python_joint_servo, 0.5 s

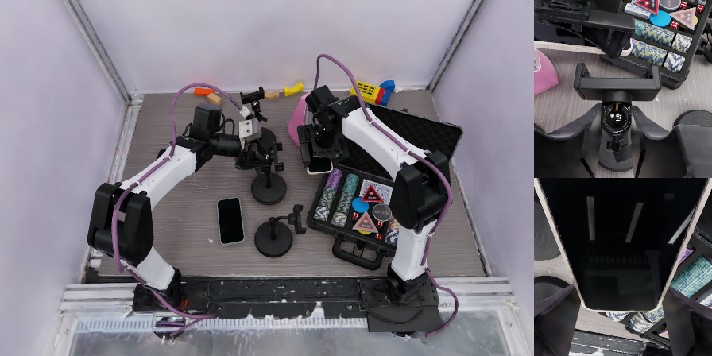R joints 27 109 96 -61 1 20, 345 -112 143, 25 12 -96, 15 -99 -9, 75. L joints -21 92 65 -11 61 36, 323 35 206, 4 -95 -30, -100 -4 -2, 26. Camera -175 18 965, 50 2 -87, -1 -100 -3
right.servo_j([0.477, 1.897, 1.683, -1.067, 0.017, 0.348])
right.gripper.move(0.075)
left.servo_j([-0.371, 1.614, 1.141, -0.185, 1.063, 0.621])
left.gripper.move(0.026)

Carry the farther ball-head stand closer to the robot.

right.gripper.move(0.034)
left.servo_j([-0.373, 1.633, 1.131, -0.223, 1.096, 0.643])
left.gripper.move(0.000)
